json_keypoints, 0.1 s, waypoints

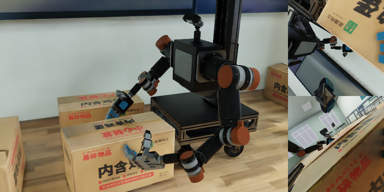R 495 -36 401, -9 99 8, -31 -10 95, 142, tips -102 -34 150, -170 -208 121, -141 -228 118, -110 -243 118. L 489 363 385, -45 -77 44, 21 -58 -79, 144, tips -105 36 147, -156 204 128, -128 224 124, -94 233 128. Camera 938 1619 1111, -32 -88 -34, -94 34 0
{"right": {"points": [505.9, -155.4, 392.2, 519.5, -27.9, 324.9, 469.7, -44.6, 478.1], "thumb": [-101.9, -33.6, 149.6], "index": [-169.8, -208.0, 120.8], "middle": [-141.2, -227.7, 117.6], "ring": [-109.8, -243.4, 117.8]}, "left": {"points": [543.3, 456.0, 331.5, 506.4, 315.8, 319.9, 471.5, 410.7, 449.5], "thumb": [-104.7, 35.9, 147.0], "index": [-156.4, 203.8, 127.6], "middle": [-128.3, 223.9, 124.4], "ring": [-93.7, 233.0, 127.6]}}

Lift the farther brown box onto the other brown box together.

{"right": {"points": [501.8, -155.8, 409.8, 516.4, -27.7, 344.1, 462.3, -45.9, 495.2], "thumb": [-102.6, -34.6, 149.4], "index": [-170.4, -208.7, 120.2], "middle": [-141.3, -227.9, 117.4]}, "left": {"points": [546.3, 455.2, 351.1, 506.2, 315.8, 340.1, 470.3, 413.1, 467.8], "thumb": [-104.5, 35.5, 147.0], "index": [-157.0, 204.8, 126.9], "middle": [-127.7, 222.9, 125.2], "ring": [-94.0, 233.5, 127.4]}}
